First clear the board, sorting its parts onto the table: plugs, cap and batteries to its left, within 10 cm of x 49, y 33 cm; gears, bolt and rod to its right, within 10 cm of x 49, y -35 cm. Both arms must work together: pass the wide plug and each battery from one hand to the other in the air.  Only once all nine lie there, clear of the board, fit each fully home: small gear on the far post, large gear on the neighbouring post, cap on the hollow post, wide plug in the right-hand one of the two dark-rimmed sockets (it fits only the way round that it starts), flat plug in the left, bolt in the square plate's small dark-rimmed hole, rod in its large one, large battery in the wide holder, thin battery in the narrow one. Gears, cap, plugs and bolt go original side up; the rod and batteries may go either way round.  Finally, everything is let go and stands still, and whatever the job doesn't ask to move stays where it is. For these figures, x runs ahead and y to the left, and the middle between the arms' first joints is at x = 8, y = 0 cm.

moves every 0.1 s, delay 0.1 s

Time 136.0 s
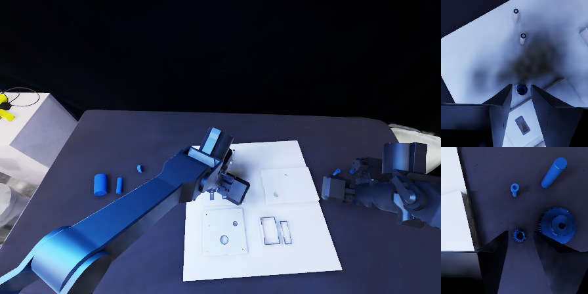C557 R585629296508592539598500480035 L496631306520591536588500452023

L500487500
L500475500
L488470498501497500508
L476473496500494500508
L482485497500495500505
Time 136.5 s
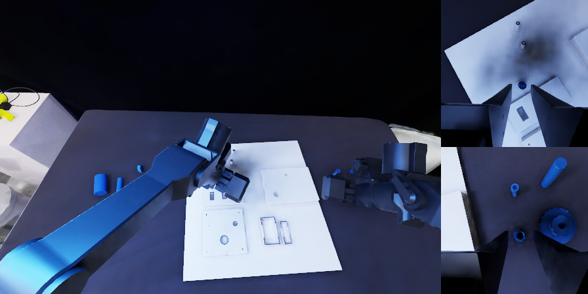C557 R585629296508592539598500480035 L491621305519591536589500455032

L494494499
hold
hold
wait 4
L491501501500498500500
L467503502500492500500
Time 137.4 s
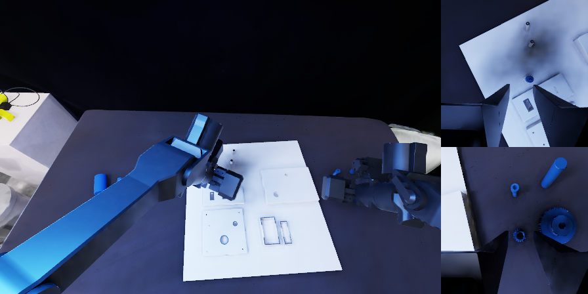C557 R585629296508592539598500480035 L489620305518591537590500457032

L437507501499485500500
L414509496499479500500
L405511486500476500500
L407514476500475500500
L419514471500477501500
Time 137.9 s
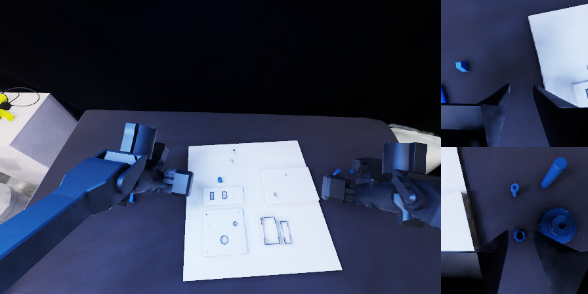C557 R585629296508592539598500480035 L449624300503591541600500492032

L438512471500481500500
L464507480500488500500
L485503491500495500500
L497500499
hold
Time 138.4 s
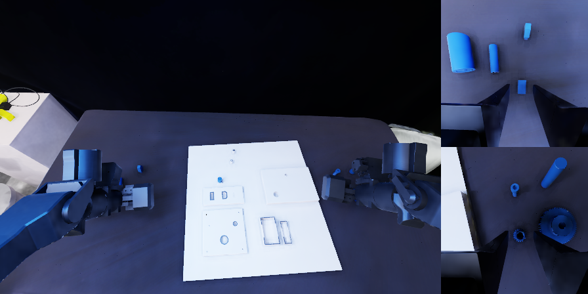C557 R585629296508592539598500480035 L432627292496591541600500510032

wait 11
L501503500
L503506501
L502510501
L500512500
L499510500
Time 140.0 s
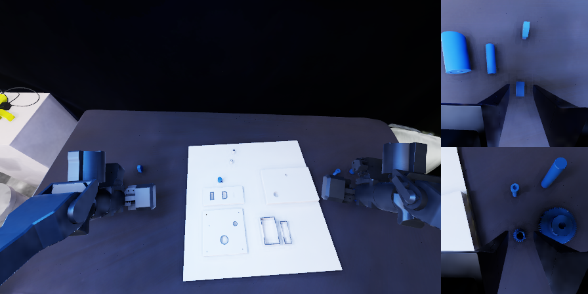C557 R585629296508592539598500480035 L432630293496591541600500510032

L500506499
L500503500
L500502500500501500468
L500501500500501500468
L500501499500500500484
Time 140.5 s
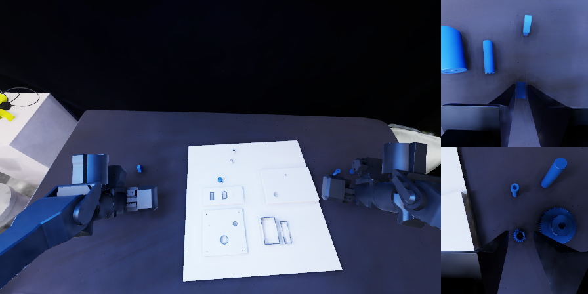C557 R585629296508592539598500480035 L432632293496591541600500509009

L499501499500500500492
L500501499499500500492
L500501499499500500492
L500495500
L500490500
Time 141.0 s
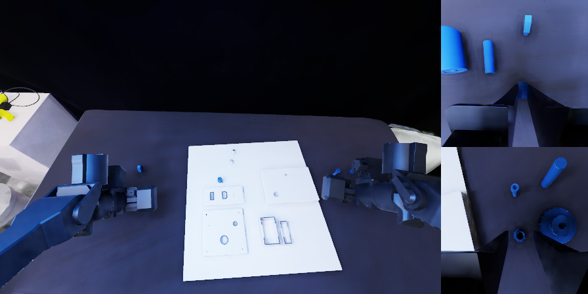C557 R585629296508592539598500480035 L432632292496591540600500509009

L512482501
L524476502
L518484501
L506494500
hold
